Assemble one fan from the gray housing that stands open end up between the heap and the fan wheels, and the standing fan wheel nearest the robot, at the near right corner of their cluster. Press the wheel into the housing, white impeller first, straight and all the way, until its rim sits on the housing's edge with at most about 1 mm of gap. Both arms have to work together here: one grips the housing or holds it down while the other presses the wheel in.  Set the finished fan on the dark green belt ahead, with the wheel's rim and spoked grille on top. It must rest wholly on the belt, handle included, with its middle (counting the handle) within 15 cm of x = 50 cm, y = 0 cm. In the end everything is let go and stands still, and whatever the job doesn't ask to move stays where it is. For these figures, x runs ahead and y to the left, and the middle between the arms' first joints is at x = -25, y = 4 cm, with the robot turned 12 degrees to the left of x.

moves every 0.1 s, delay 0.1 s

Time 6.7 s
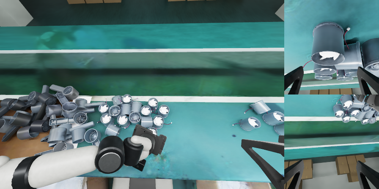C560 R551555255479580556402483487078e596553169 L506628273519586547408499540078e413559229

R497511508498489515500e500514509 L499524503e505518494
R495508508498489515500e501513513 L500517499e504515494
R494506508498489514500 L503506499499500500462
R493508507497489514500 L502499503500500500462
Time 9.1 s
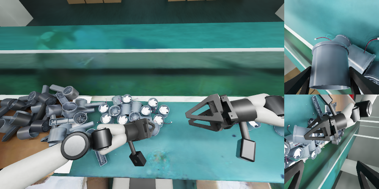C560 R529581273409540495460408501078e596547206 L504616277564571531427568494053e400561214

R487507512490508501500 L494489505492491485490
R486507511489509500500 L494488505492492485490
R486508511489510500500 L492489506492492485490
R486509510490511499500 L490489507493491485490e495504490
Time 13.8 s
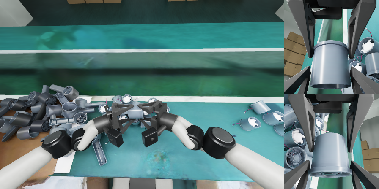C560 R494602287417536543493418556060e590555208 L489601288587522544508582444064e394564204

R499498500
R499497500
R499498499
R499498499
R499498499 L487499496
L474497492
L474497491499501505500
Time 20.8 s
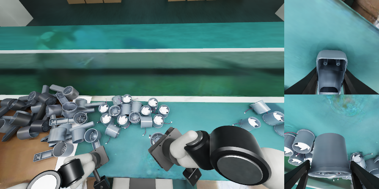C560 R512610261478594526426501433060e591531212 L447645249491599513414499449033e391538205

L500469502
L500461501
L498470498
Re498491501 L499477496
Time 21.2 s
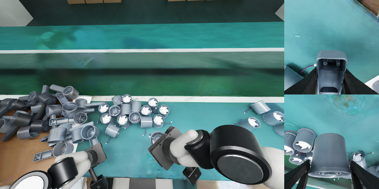C560 R512610261478594526426501433060e591530212 L448634252493599516414502449033e390532203

Re497490502 L503481495498507501490
R500498502 L505482495498513501490
R500499502 L507485496498517501490
L508487498498519501490e504486504
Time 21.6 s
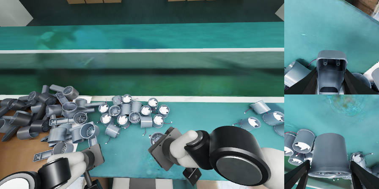C560 R512610261478594526426501433060e590528213 L450627250494599514408500460033e390526202

L510489500499520501490e505489507
L513490502500520500490
Re497490502 L517494500499521499490
Re496489502 L516497500499521500490
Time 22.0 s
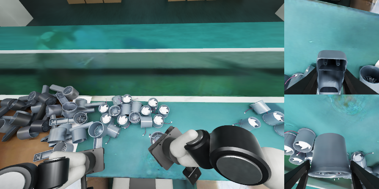C560 R512610261478594526426501433060e590528213 L454623248496599513401498487033e391523204

R500498502 L516498503500520500490
R499498502 L519499501500521500490
L519502501500521500490
L520503502499521499490
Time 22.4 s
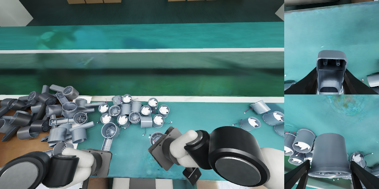C560 R512610261478594526426501433060e589526213 L460623248499599512401497516033e393526209

L519505502499520500490
L519507502500520500490
R500501498e497492501 L520509501499521499490
Re497491501 L520510501499521499490
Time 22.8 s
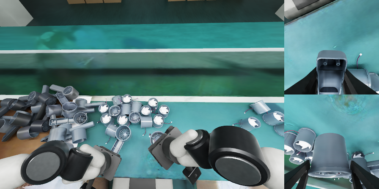C560 R512610261478594526426501433060e589525213 L467626248502599510410497543033e396532216

R500498501 L519512500499520500490
L519513498498520500490
L518515500498521500490
L517516501499521499490
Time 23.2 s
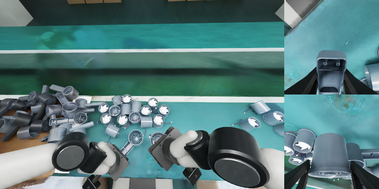C560 R512610261478594526426502433060e588523214 L473631248504600508426498567033e402539224

L516517499499520499490
L515518497498520500490
R486502499498500500490 L509517498498512500490
R475503499e487506520 L505514497499504500490e504519499
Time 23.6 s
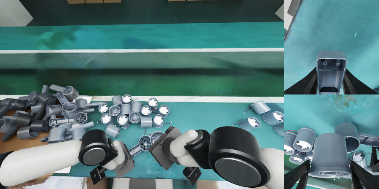C560 R511610261478594526426501433060e588523214 L479638249506600506446498584033e408547229

R478502500 L500510497e500513496
R484503501500499499490 L499508497
R487506501499500498490 L499507499
R487505499 L500506500
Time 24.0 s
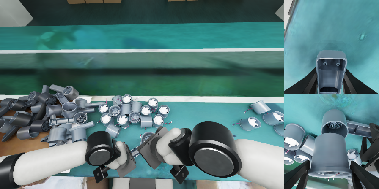C560 R503611261477594523426499433060e584526220 L479642249506600505448499585033e409551228

R491506498499500498490 L501504498
R496509498 L501502498
R497509498499500499490 L500501498
R498508497 L501500498
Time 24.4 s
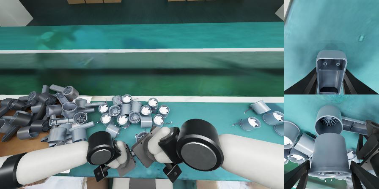C560 R499613261478595523426499433060e581528224 L479643249506600505448498585033e409552228

R500507498499500499490 L501500498
R501507498
R503508498499500498490
R502508497
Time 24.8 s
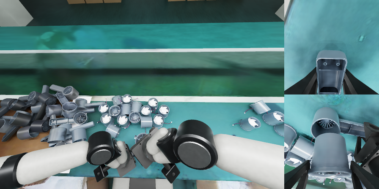C560 R498615260478595521426497433060e581530225 L479643249506600505448498585033e409552228

R502505498
R502504498
R503503499
R503502500
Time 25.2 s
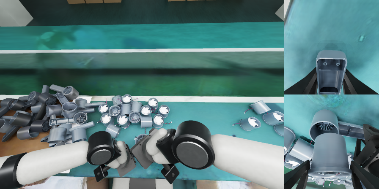C560 R498616260478596520426497433060e580530225 L479643249506600505448498585033e409552228

R503502500
R503502500
R502502500
R502501499
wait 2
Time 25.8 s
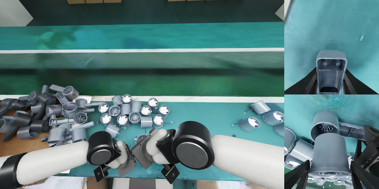C560 R498616260479596520426498433060e580531225 L479643249506600505448498585033e409552228

hold
R505508501
R511515502
R509516499
R504512499
R499506500
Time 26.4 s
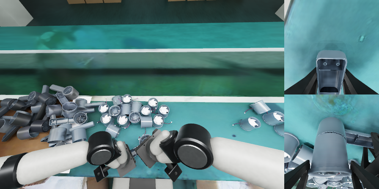C560 R502621260480596521426500433060e581533224 L479643249506600505448499585033e409552228

R498504501
R496503502
R495503504
R495503505
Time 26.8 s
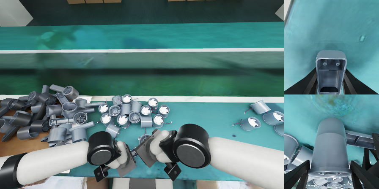C560 R501622261480596521426499433060e581534225 L479643249506600505448499585032e409552228

R495502505
R498503501504501505490
R501503499509501510490
R504503495510500511490e521507474
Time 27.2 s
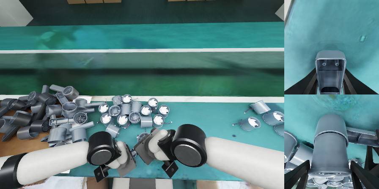C560 R500624263476594526426500433060e581535224 L479643249506600505448499585032e409552228

R504503494509500510490e518507476
R504505494506501507490
R503505494504500505490
R502506496502500503490
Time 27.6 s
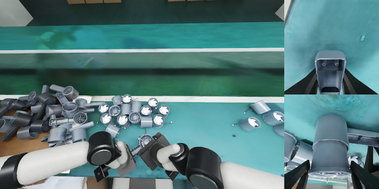C560 R501626262466586537426500433060e587538216 L479643249506600505448499585032e409552228

R501506497
R501506498
R500505498
R500506498
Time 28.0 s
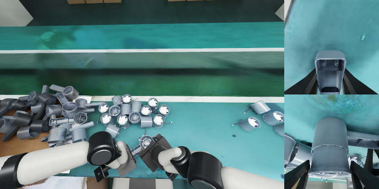C560 R501628261465585539426500433060e587539215 L480643249506600505448499585032e410552228

R500507498
R501508498
R501505498
R501503498
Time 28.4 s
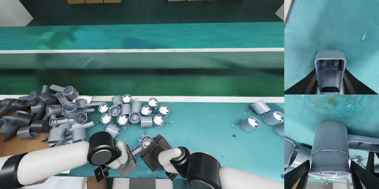C560 R502630261465585539426500433060e587540215 L480643249506600505448499585032e410552228

R500502499
R500502498
R501502498
R500502498
R500502499
R501501499
hold
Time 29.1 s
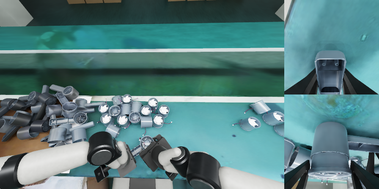C560 R502630261464585538426499433060e587540215 L480643249506600505448499585032e410552228

hold
hold
R499501499499500500514
R499501499499500500510
R500500500500500500507
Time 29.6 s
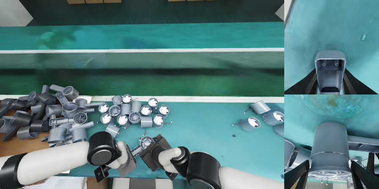C560 R502630261465585538426499433065e587540215 L480643249506600505448499585032e410552228

R499497501
R497486504503500501500
R494474508506500502500
R494478505505500502475
